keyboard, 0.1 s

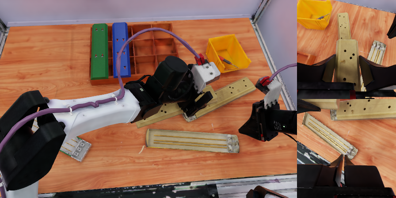R 293 585 213, -52 75 42, 82 30 48, 6. L 170 570 311, 85 42 33, 36 -1 -93, 63. Camera 697, 2 89 46, 100 -2 0

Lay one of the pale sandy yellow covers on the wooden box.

R> a2 f1 w3 k1 e2 z44 L> a6 f1 w11 q3 x41
